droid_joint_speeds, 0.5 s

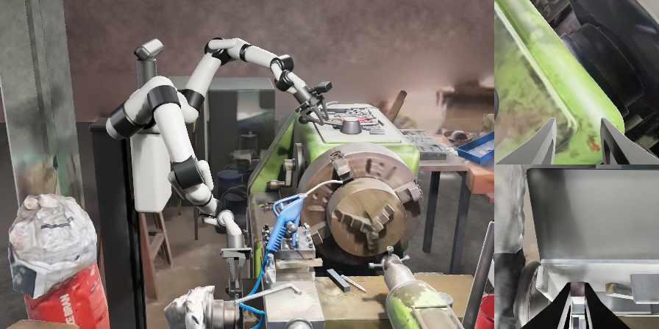R joints -38 31 -101 -94 -60 80 -77, 297 -222 -332, 10 -60 -80, 99 17 0, 9. L joints 32 148 74 -108 133 43 14, 554 146 86, 65 -13 -75, -46 -85 -25, 32. Camera 494 -1751 610, -10 93 -34, 99 11 0

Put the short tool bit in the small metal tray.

[0.00, 0.01, 0.00, -0.01, -0.01, 0.00, 0.00, 1.00, 0.05, -0.01, 0.06, 0.03, -0.02, 0.04, 0.02, 0.62]
